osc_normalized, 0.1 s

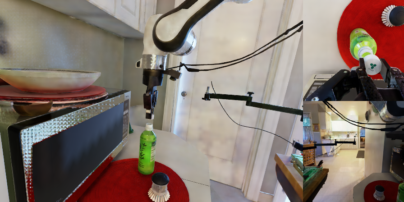R 627 -59 248, 0 3 -100, -10 99 3, 29. Camera 440 497 428, 31 -93 -21, -94 -33 7

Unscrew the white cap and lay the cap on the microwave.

[0.000, 0.001, -0.004, 0.000, 0.005, -0.007, 1.00]
